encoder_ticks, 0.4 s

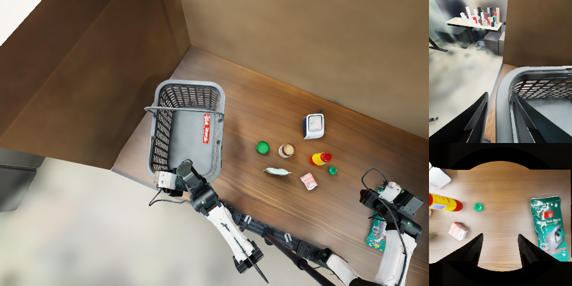R joints -9 81 69 -54 -3 -5, 329 -297 190, 41 -2 -91, -6 -100 0, 62. L joints 61 51 54 -44 -39 -29, 32 523 291, -25 83 -51, 96 29 1, 38. Camera 92 328 1199, 17 7 -98, 41 -91 0
1941,2971,2830,1437,2019,1992,62,2740,2633,2668,1550,1607,1721,38

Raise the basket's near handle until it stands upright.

1941,2971,2830,1437,2019,1992,62,2724,2645,2676,1530,1605,1704,38
